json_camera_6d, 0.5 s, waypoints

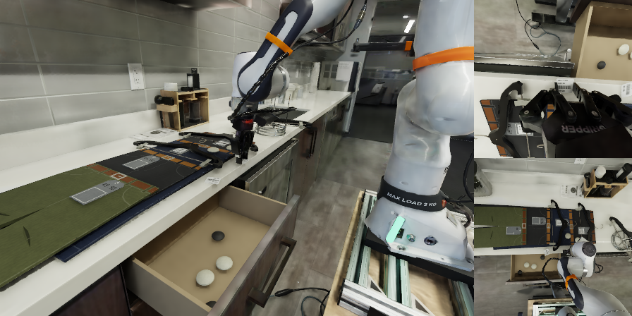R 19 2 825, -3 93 37, -47 32 -83, 42. Camera 523, 3 -93 -37
{"arm": {"position": [0.019, 0.002, 0.825], "rotation": [0.883, 0.203, -0.423, -0.468, 0.316, -0.825], "gripper": 0.042}}

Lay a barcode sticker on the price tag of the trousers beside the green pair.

{"arm": {"position": [-0.027, -0.073, 0.780], "rotation": [0.878, 0.205, -0.433, -0.478, 0.315, -0.820], "gripper": 0.032}}
